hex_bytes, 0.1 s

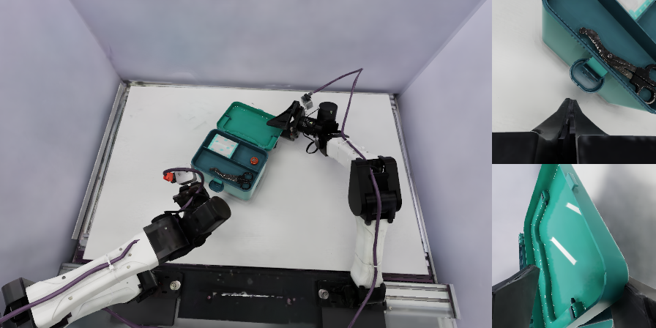R 97 773 476, -85 26 45, 33 94 9, 62. L -119 696 204, -9 56 82, 93 -24 27, 0. Camera 866, 0 92 39, 100 0 0

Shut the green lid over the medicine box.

80080080080F8008050AB800800800800800800FFF
